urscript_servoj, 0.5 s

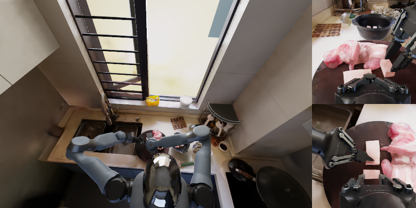R joints -149 -78 104 110 151 -5 72, 383 96 298, 32 11 -94, 34 -94 0, 31. L joints 144 30 -73 -97 -64 -14 30, 426 110 271, 15 -81 -57, -98 -18 0, 0. Camera -56 25 1433, 64 4 -76, 8 -100 2
servoj([-2.6080, -1.3679, 1.8087, 1.9183, 2.6295, -0.0801, 1.2606]) # right
rq_move(178) # right
servoj([2.5098, 0.5283, -1.2681, -1.7007, -1.1086, -0.2379, 0.5267]) # left
rq_move(255) # left

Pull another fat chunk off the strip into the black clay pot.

servoj([-2.5935, -1.3627, 1.8229, 1.9296, 2.6480, -0.0827, 1.2737]) # right
rq_move(183) # right
